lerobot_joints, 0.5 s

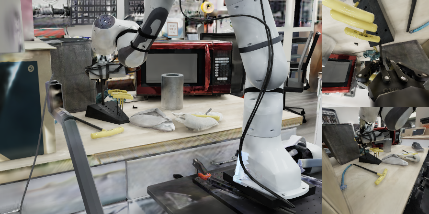R joints 47 20 -24 -115 -58 158 89, 664 262 148, 66 -17 -73, 23 97 -1, 22. Camera -737 744 415, 85 -47 -25, -48 -88 0
{"j1.pos": 46.9, "j2.pos": 20.3, "j3.pos": -24.0, "j4.pos": -114.6, "j5.pos": -57.9, "j6.pos": 157.9, "j7.pos": 88.6, "grip.pos": 25}

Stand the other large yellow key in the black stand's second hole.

{"j1.pos": 44.7, "j2.pos": 6.2, "j3.pos": -22.4, "j4.pos": -127.7, "j5.pos": -54.3, "j6.pos": 157.5, "j7.pos": 56.6, "grip.pos": 25}
